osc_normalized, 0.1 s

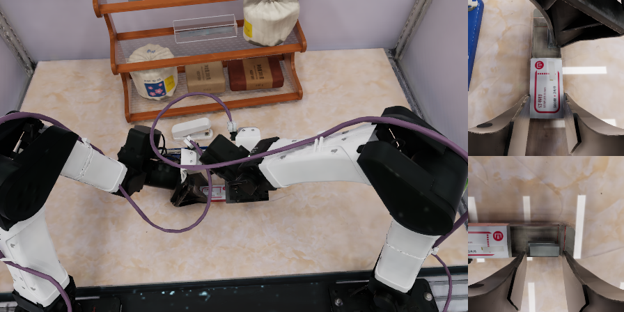R 251 -57 30, 54 -4 -84, -1 -100 4, 40. L 262 33 22, -1 -91 -40, -100 1 1, 38. Camera -128 -8 745, 56 -3 -83, -6 -100 0

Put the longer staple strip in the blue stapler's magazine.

[0.003, 0.001, -0.002, 0.000, 0.000, 0.000, 0.10, 0.000, 0.000, 0.000, 0.000, 0.000, 0.000, 0.21]
